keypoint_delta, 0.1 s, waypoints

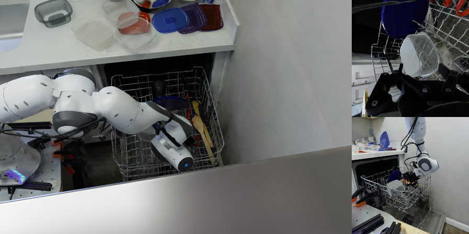R -77 1164 689, -35 55 76, 48 80 -36, 88. Camera 903, 0 83 55, 100 0 0

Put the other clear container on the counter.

R500513500502504498498496501
